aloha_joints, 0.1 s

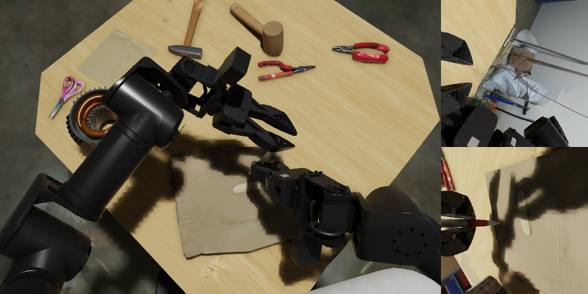R joints -18 -40 42 -125 85 -37 57, 399 -24 109, 54 40 -74, -23 92 32, 11. L joints -42 22 -42 -85 19 29 -75, 428 -80 197, -27 -88 -39, -96 22 17, 26. Camera 172 57 845, 34 1 -94, 2 -100 0
[-0.741, 0.388, -0.735, -1.475, 0.337, 0.503, -1.307, 0.29, -0.321, -0.691, 0.734, -2.188, 1.492, -0.641, 1.000, 0.12]

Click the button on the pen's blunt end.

[-0.735, 0.392, -0.738, -1.468, 0.333, 0.495, -1.308, 0.30, -0.321, -0.691, 0.734, -2.188, 1.492, -0.642, 1.000, 0.00]
